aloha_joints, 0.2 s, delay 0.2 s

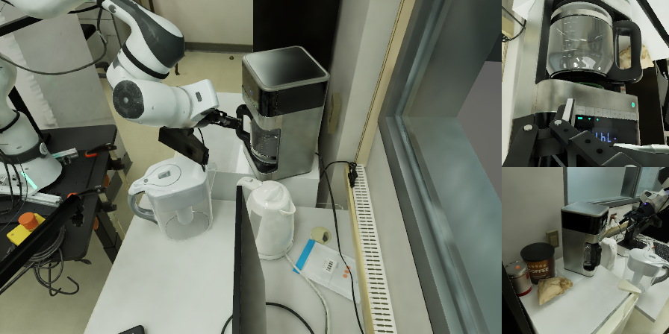R joints 2 10 -26 -119 71 121 -115, 629 -95 408, 51 61 -61, -76 65 1, 88. Camera 626 -846 967, 7 70 -71, 100 -10 0
[0.035, 0.181, -0.461, -2.079, 1.236, 2.116, -2.012, 1.00]

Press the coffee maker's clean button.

done
